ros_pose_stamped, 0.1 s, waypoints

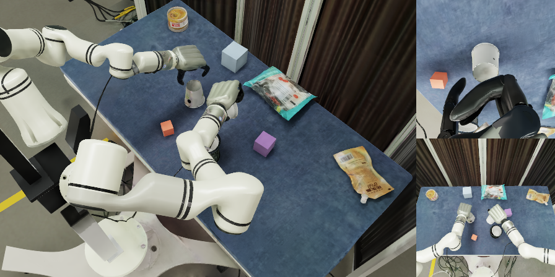R 449 -81 167, 9 15 -99, 66 73 17, 57, tips -30 90 121, -46 139 136, -44 80 83, -55 83 62, -71 78 52. L 476 112 115, -6 -25 -96, 97 -25 0, 67, tips 29 84 125, 49 140 139, 49 78 90, 57 81 65, 73 79 54. Camera -39 -554 1080, 35 40 -85, 74 -67 -1
right_pose: {position: {x: 0.4485, y: -0.0805, z: 0.1673}, orientation: {x: 0.356, y: 0.931, z: 0.084, w: 0.016}}
right_gripper: {position: 0.0573}
right_thumb: {thumb_x: -0.0303, thumb_y: 0.0904, thumb_z: 0.1215}
right_index: {index_x: -0.0462, index_y: 0.1390, index_z: 0.1362}
right_middle: {middle_x: -0.0442, middle_y: 0.0802, middle_z: 0.0833}
right_ring: {ring_x: -0.0549, ring_y: 0.0826, ring_z: 0.0623}
right_little: {little_x: -0.0708, little_y: 0.0784, little_z: 0.0516}
left_pose: {position: {x: 0.4764, y: 0.1115, z: 0.1151}, orientation: {x: 0.785, y: 0.605, z: -0.104, w: 0.082}}
left_gripper: {position: 0.0675}
left_thumb: {thumb_x: 0.0290, thumb_y: 0.0842, thumb_z: 0.1252}
left_index: {index_x: 0.0495, index_y: 0.1401, index_z: 0.1393}
left_middle: {middle_x: 0.0489, middle_y: 0.0782, middle_z: 0.0901}
left_ring: {ring_x: 0.0572, ring_y: 0.0807, ring_z: 0.0654}
left_little: {little_x: 0.0729, little_y: 0.0786, little_z: 0.0537}

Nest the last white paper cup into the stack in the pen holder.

right_pose: {position: {x: 0.3797, y: -0.0894, z: 0.1917}, orientation: {x: 0.193, y: 0.940, z: -0.011, w: 0.281}}
right_gripper: {position: 0.0540}
left_pose: {position: {x: 0.4763, y: 0.1113, z: 0.1152}, orientation: {x: 0.785, y: 0.605, z: -0.104, w: 0.084}}
left_gripper: {position: 0.0726}
left_thumb: {thumb_x: 0.0287, thumb_y: 0.0850, thumb_z: 0.1245}
left_index: {index_x: 0.0496, index_y: 0.1389, index_z: 0.1393}
